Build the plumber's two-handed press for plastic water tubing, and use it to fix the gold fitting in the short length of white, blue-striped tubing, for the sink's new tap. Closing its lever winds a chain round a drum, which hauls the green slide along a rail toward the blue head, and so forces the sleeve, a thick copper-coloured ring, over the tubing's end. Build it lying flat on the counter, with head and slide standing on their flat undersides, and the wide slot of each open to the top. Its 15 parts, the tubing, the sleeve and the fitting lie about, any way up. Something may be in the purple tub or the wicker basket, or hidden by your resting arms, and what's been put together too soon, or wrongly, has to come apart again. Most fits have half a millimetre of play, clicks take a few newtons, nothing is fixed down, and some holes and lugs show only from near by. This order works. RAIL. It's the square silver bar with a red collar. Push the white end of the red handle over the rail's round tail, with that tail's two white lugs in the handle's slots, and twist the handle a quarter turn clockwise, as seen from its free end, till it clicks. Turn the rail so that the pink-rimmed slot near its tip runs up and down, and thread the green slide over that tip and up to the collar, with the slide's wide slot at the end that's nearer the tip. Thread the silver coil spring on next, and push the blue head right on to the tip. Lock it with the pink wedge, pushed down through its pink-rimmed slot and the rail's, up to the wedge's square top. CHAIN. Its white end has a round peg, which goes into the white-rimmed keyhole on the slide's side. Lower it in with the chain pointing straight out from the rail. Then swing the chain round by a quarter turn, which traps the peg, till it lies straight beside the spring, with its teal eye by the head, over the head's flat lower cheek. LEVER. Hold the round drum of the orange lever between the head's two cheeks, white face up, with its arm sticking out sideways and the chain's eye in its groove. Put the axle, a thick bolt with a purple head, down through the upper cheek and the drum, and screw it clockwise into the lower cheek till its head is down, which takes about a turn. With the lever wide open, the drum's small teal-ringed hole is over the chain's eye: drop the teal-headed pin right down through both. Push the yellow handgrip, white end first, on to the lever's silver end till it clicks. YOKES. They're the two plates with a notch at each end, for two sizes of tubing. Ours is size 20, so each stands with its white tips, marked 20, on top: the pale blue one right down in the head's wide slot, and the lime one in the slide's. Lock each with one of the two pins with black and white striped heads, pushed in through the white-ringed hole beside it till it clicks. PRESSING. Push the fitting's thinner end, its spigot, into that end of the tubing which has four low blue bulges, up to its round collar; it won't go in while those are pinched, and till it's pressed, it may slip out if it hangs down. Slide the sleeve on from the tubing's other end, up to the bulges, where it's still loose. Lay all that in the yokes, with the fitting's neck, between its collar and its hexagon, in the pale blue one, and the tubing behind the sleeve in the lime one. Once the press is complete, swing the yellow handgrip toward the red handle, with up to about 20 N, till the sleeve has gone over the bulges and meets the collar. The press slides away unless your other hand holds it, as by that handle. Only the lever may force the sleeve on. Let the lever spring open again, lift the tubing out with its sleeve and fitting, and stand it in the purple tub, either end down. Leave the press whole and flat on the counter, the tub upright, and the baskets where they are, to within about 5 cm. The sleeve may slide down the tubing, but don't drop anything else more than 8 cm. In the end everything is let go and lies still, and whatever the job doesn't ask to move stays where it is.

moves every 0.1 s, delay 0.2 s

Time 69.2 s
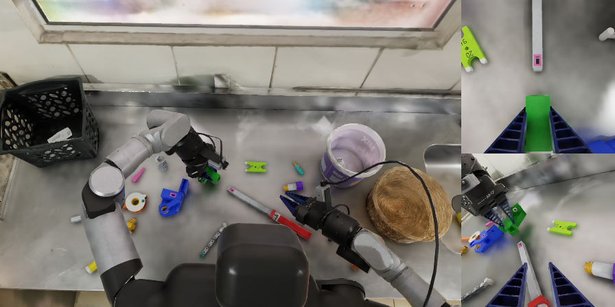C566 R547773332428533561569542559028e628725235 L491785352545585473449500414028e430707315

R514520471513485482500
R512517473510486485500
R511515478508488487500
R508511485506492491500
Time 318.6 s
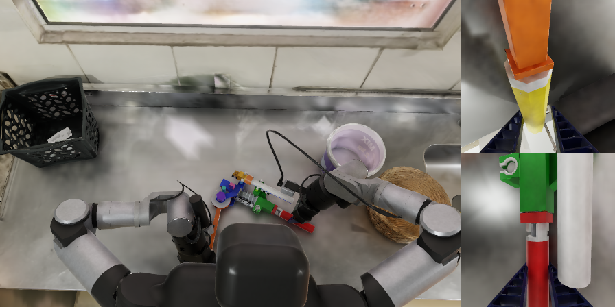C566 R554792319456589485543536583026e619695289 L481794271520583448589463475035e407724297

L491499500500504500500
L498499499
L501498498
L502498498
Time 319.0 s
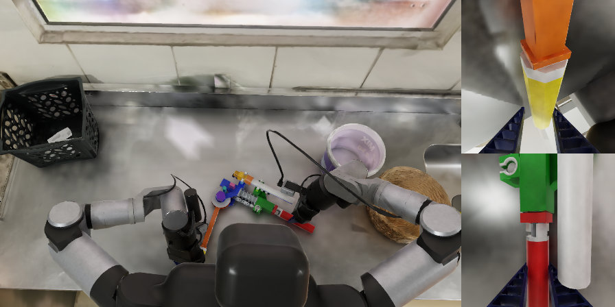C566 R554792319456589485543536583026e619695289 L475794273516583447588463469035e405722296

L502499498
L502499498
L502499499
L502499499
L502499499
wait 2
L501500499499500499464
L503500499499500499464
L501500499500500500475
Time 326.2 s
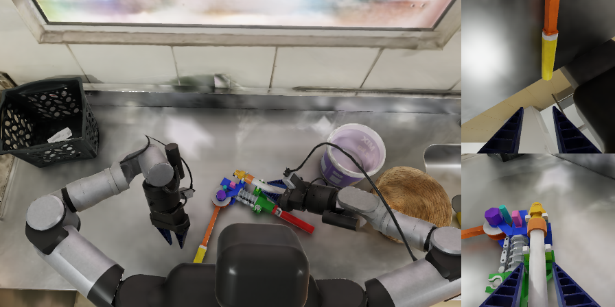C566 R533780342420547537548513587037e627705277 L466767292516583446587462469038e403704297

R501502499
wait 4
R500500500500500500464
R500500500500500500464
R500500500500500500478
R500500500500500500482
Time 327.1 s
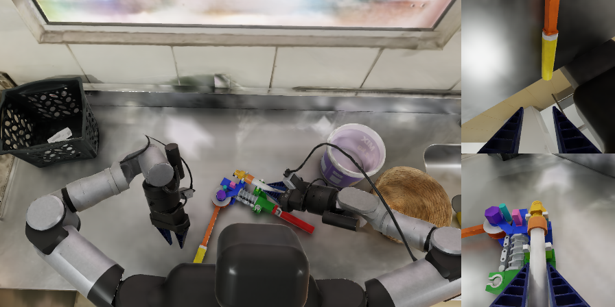C566 R533780342420547537548513587019e627705277 L466767292516583446587462469038e403704297

R500500500500500500482
R500500500500500500482
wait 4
R500498500
R500496500
R500493500
R500490500
R499487501
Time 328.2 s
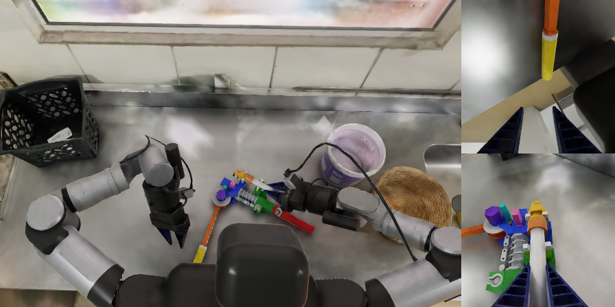C566 R533779342420547537548514587020e627704277 L466767292516583446587462469038e403704297

R499485501
R499486501
R499488500
R499493500
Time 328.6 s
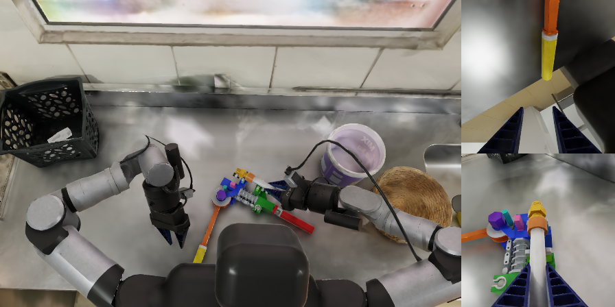C566 R533775342420547537548514586020e627701277 L466767292516583446587462469038e403704297

R499496500
R499498500
R499498500
R499498500
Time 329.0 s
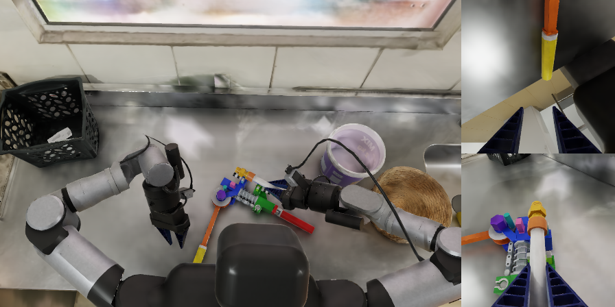C566 R533773342420547537548513587020e627699276 L466767292516583446587462469038e403704297

R499498500
R499498501
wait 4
R500495500
R500490500
R505484505500500499490
R510481511499500497490
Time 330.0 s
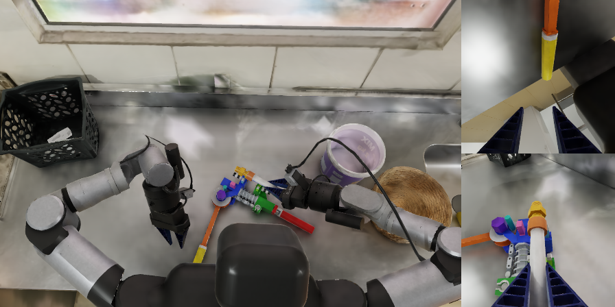C566 R533771343420547537548513587020e627697276 L466767292516583446587462469038e403704297

R519474520501500494490
R526470525502499492490
R532468527503497490490
R536469525504496488490
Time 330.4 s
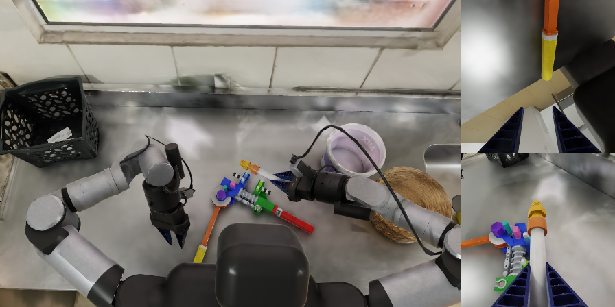C566 R539761348423553536548511587020e626689275 L466767292516583446587462469038e403704297

R539469524506496486490
R541469522506495485490
R542470520507494484490
R543469520508494484490
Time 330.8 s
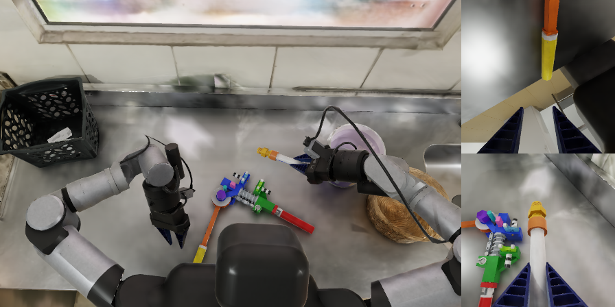C566 R555750355432566532541497591020e625683274 L466767292516583446587462469038e403704297

R543470517509493483490
R544471515509493482490
R544472513508492481490
R544472513509492481490
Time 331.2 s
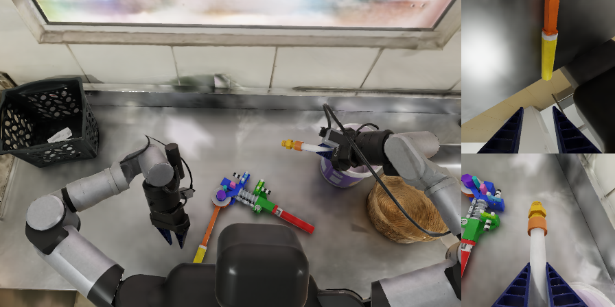C566 R573739361448579533527478594020e623679274 L466767292516583446587462469038e403704297

R543474512509492481490e498498503
R543475510508492480490e498499503
R543480510506492480490
R542484510504493479490
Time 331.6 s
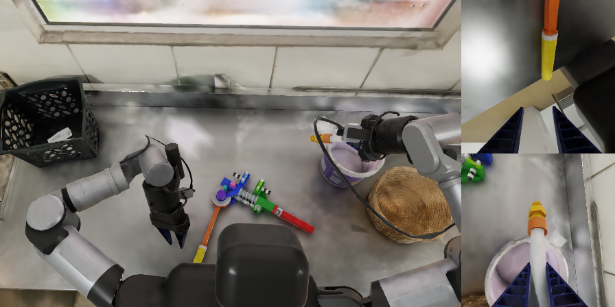C566 R590730364466587536509465593019e622677274 L466767292516583446587462469038e403704297

R538503510499495480490
R534521510494496480490
R525541507489499484490
R516549505488501489490
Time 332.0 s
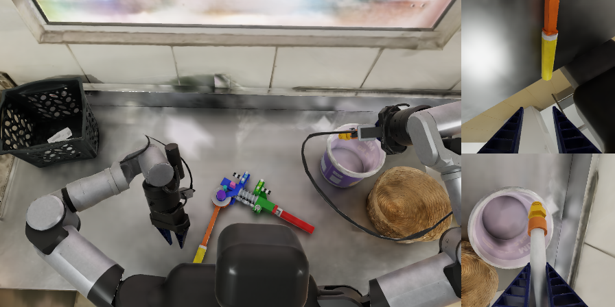C566 R609729368494594533486466593019e619677280 L466767292516583446587462469038e403704297

R511553503487501492490
R510553502488501493490
R508547501490501494490
R507542500492500494490
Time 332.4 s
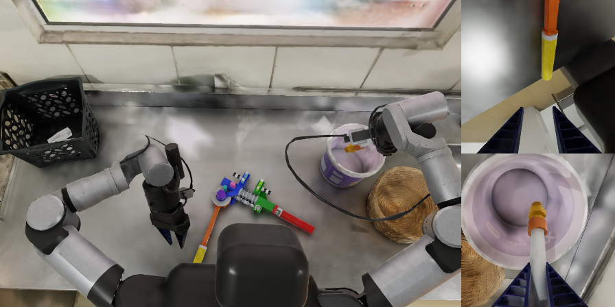C566 R614749369506598516483485597019e613681291 L466767292516583446587462469038e403704297

R506533500494500495490
R505527499494500497490
R504519500496500498490e489504511
R503516500497501498490e491502508
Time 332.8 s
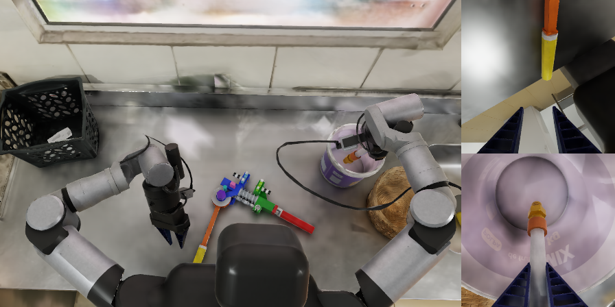C566 R616763369512599507482496598019e609686298 L466767292516583446587462469038e403704297

R504511500498500498490
R502509500498500499490
R502507500
R501505500
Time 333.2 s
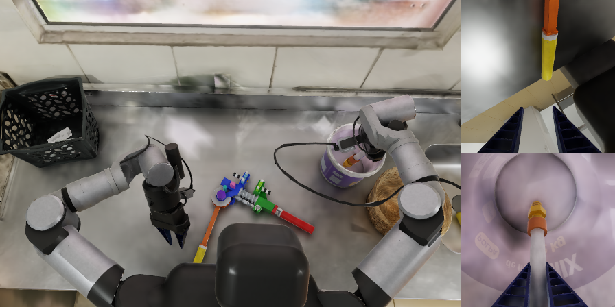C566 R617768369514599503483499598019e606688301 L466767292516583446587462469038e403704297

R502503499
R501502499
hold
hold
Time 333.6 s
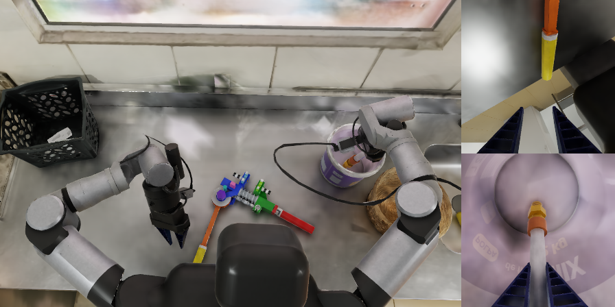C566 R617769369514599503483500599019e605689302 L466767292516583446587462469038e403704297

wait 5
R500501500500500499514
R500501500500500499514
R500500500500499500512
hold
hold
hold
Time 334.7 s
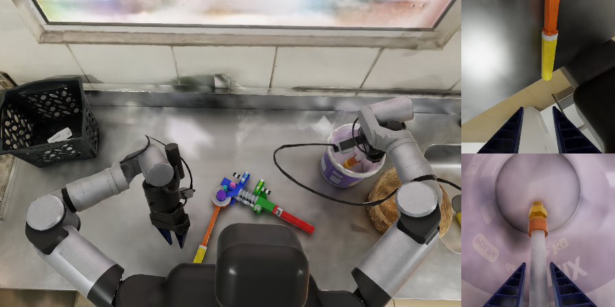C566 R617769369515599503482500598032e605688301 L466767292516583446587462469038e403704297

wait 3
R499497500
R498493500
R497486500
R497481499
R495474499
R493469499
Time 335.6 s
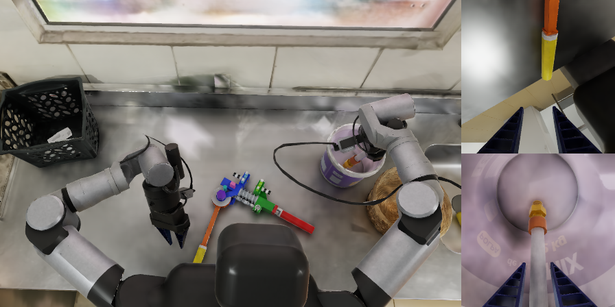C566 R616765369515599503482500598032e605686301 L466767292516583446587462469038e403704297

R492465498502500500500
R492464496504500500500
R492466494507500500500
R491467492509500500500
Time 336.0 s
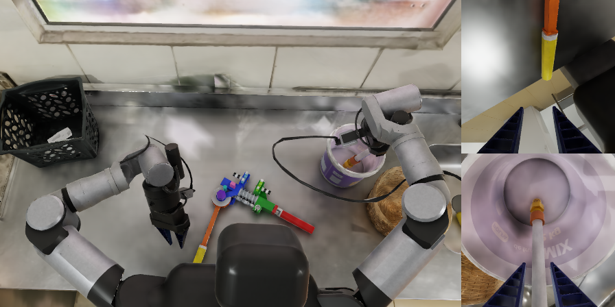C566 R614751368515599505483497599032e606681297 L466767292516583446587462469038e403704297

R492472491510499500500
R491477492510498500500
R494485494507499500500
R495490496505499500500
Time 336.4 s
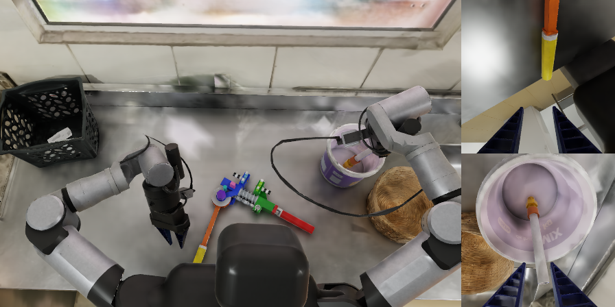C566 R611740364515597519484484597032e612675289 L466767292516583446587462469038e403704297

R498495498
R499498499
hold
hold
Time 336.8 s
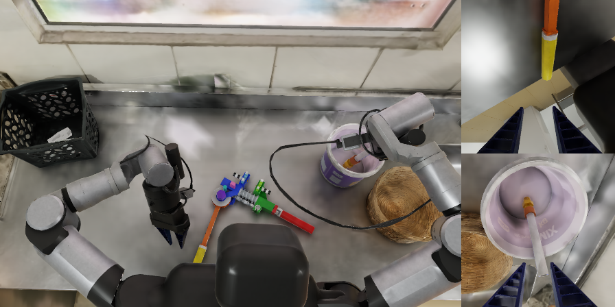C566 R610737363515596523483480596032e615674284 L466767292516583446587462469038e403704297

hold
hold
hold
hold
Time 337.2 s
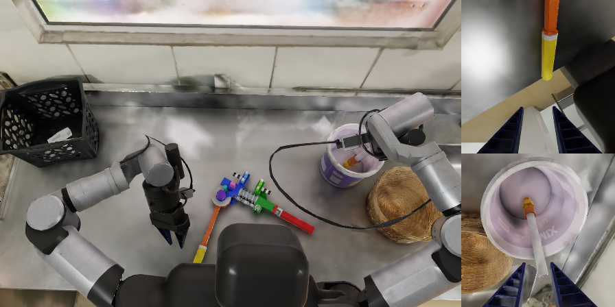C566 R610737363515596523483480596032e615674284 L466767292516583446587462469038e403704297

hold
hold
hold
hold
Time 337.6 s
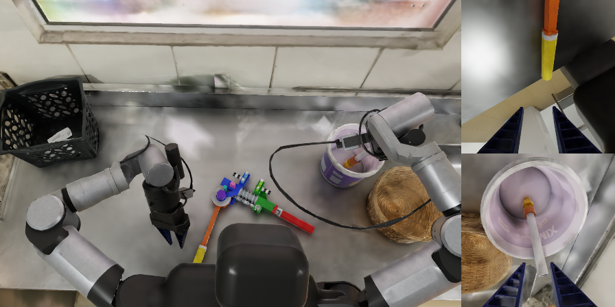C566 R610737363515596523483480596032e615674284 L466767292516583446587462469038e403704297

hold
hold
hold
hold
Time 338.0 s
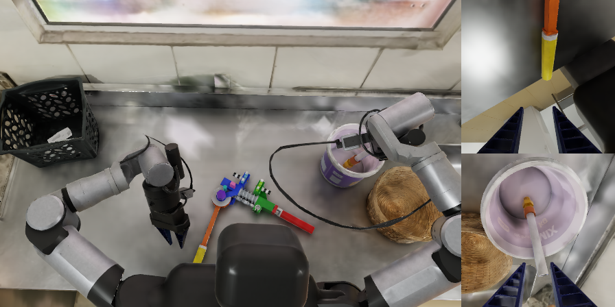C566 R610737363515596523483480596032e615674284 L466767292516583446587462469038e403704297

done
